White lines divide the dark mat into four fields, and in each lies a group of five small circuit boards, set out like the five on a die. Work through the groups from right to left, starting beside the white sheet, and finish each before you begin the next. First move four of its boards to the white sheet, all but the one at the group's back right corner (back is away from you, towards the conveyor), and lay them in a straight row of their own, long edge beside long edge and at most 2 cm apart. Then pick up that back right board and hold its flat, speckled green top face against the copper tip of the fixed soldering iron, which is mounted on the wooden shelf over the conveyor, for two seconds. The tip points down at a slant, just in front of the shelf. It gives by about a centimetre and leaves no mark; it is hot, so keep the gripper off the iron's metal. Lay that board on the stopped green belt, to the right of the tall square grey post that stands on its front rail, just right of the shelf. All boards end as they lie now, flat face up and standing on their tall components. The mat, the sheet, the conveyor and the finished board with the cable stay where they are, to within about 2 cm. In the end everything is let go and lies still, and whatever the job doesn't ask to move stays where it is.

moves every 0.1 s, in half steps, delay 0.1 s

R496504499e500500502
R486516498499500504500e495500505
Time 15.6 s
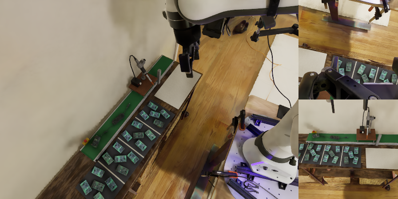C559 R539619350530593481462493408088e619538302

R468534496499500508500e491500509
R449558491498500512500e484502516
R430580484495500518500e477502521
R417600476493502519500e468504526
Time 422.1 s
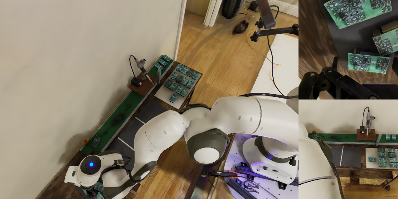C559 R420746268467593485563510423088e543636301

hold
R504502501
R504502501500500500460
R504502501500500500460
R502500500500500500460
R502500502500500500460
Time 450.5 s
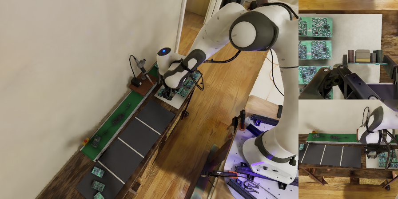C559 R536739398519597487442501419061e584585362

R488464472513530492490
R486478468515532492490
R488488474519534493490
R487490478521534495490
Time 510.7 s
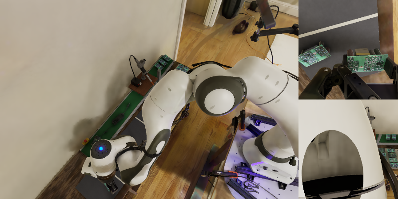C559 R453733271491597478561488422061e547604323

R551482554502524500490
R556482564504528501490
R545482553504522501490
R547480555502522500490
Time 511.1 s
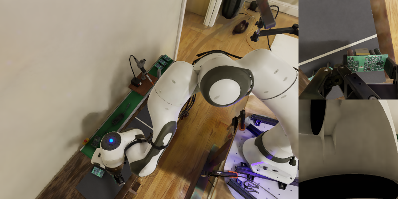C559 R460734280490597480552488416061e549598327

R548478557502524502490
R554478564502526502490
R541480550502522502490
R543478553502522502490
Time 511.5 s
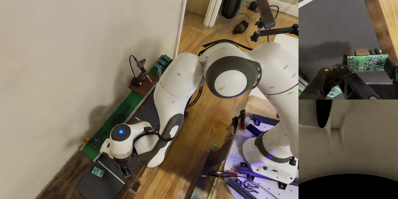C559 R468733289490598482543488411061e553592331

R545478555501524504490
R550478564501528504490
R539478550501522504490
R541478552501522504490
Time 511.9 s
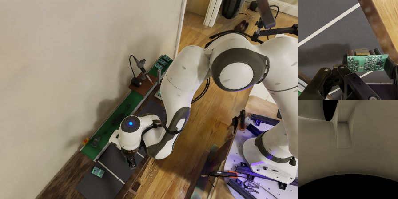C559 R475733299489598484534488407061e556587333

R542476557499524504490
R548478563499526504490
R535478549499522504490
R537478552501522504490
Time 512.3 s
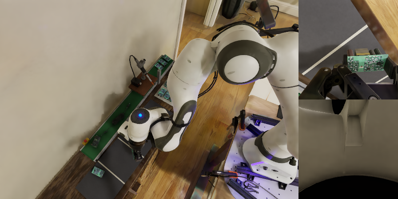C559 R483733308488598485524488404061e560583336

R539478554501524506490
R544478563501526506490
R533476549501522506490
R537476554501522506490
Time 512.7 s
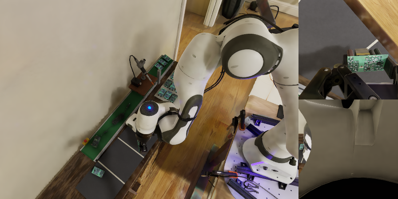C559 R491733318487598487513489401061e563579338

R539476556501524506490
R543476565501526504490
R531476549499522504490
R533476553499522506490
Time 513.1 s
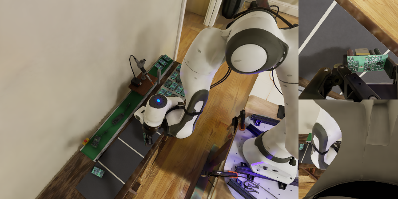C559 R499733327486598489503489401061e567577340

R534476557499524506490
R543478567501528506490
R531478551501522506490
R533476553501524506490
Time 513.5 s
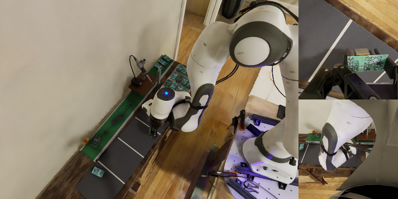C559 R505733335484598490494489401061e570575343

R535476555501526506490
R539476566501528506490
R529476553501522506490
R530476557501524506490
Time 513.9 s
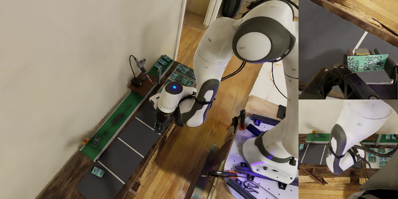C559 R512732344483598492484489402061e574573345

R534478559501526508490
R541478570503528508490
R529478555501524508490
R530478557503524508490
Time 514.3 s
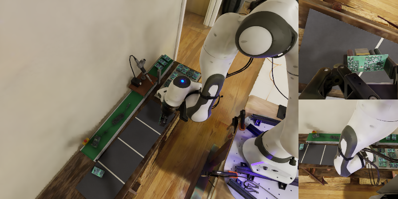C559 R520732353481598494474489404061e577572348

R532478561503526508490
R538478572503530508490
R528478557503524507490
R530478561503524508490
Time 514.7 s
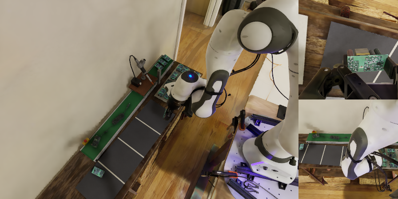C559 R527732362480598497464489407061e581572351

R533476565505526509490
R540478574505530511490
R530478559505524509490
R532480561505522509490
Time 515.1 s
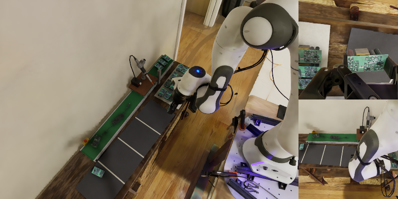C559 R534731371477597500455490412061e585572354

R533482563505520509490
R540484574505522509490
R530484561505518509490
R531496563505512509490
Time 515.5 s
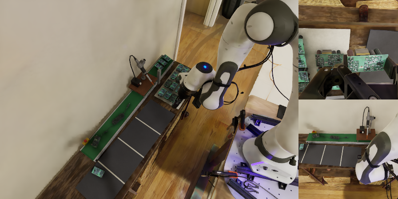C559 R541731380476597503446490416061e590572357

R531510563503506507490
R528516560503502507490
R515536549503500507490
R497550538503498507490
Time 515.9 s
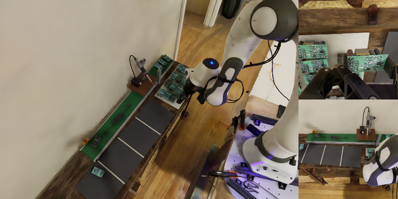C559 R549731387476597505442490419061e595573360

R480558525503496507490
R473548520503496507490
R473544522505498507490
R474536525505498505490
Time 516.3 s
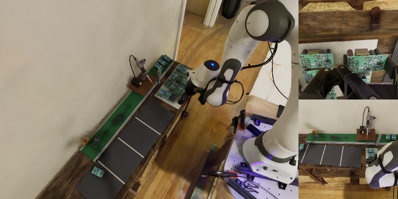C559 R551737388475597504442489419061e596578364

R476530525505498505490
R476528525505498505490
R476526525507498505490
R477522523507498505490
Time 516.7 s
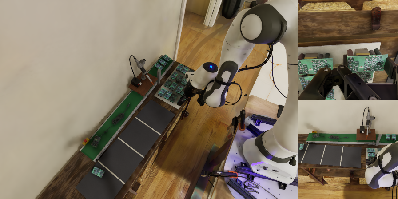C559 R550741389475597504442488419061e595581366

R479522523507498505490
R477522523506498503490
R479520523506500503490
R481518523506500503490
